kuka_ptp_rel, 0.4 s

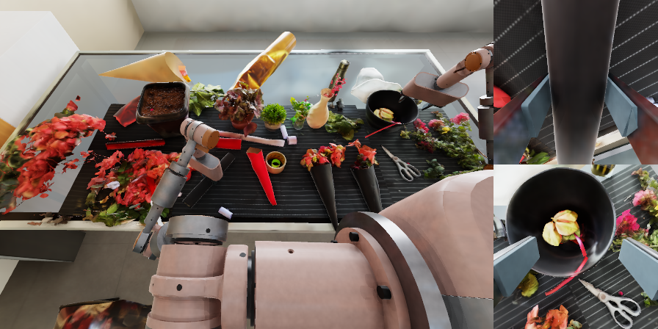R joints 150 -83 -112 -80 4 113 43, 615 -315 203, 43 -25 -87, -50 -87 0, 77. L joints -93 -60 103 -123 -37 117 2, 344 482 50, -6 -3 -100, -54 -84 6, 44. Camera 8 320 757, 50 2 -87, 2 -100 -1

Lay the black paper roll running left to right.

R: GRIP(77.9)
L: PTP_REL {A1 -1.94, A2 0.90, A3 3.85, A4 1.18, A5 -3.28, A6 0.56, A7 11.23}
L: GRIP(39.5)
